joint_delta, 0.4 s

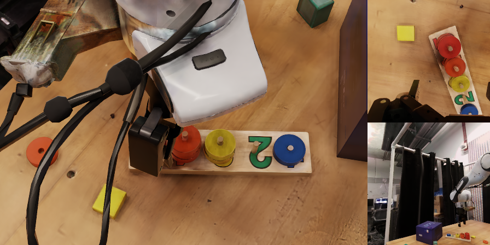R joints 2 18 -13 -110 4 128 -32, 606 -114 107, 0 0 -100, -31 95 0, 83. Camera 768 -289 581, -30 34 -89, 75 67 0

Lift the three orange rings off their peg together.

R513499503480500518512478
